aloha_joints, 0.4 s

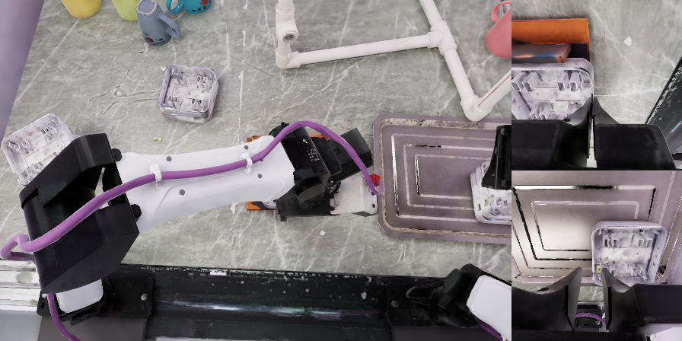R joints -25 70 45 -47 -8 -22, 208 -392 90, 36 -1 -93, -4 -100 0, 30. L joints -64 115 83 -48 3 24, 165 -39 46, 2 -19 -98, -100 -2 -2, 2. Camera -2 7 706, 34 3 -94, 3 -100 -2
[-1.126, 1.999, 1.440, -0.841, 0.061, 0.420, 0.03, -0.443, 1.219, 0.788, -0.813, -0.138, -0.385, 0.35]

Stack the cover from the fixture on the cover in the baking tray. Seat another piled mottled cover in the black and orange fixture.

[-1.107, 2.003, 1.406, -0.812, 0.059, 0.433, 0.00, -0.444, 1.194, 0.830, -0.863, -0.136, -0.385, 0.35]
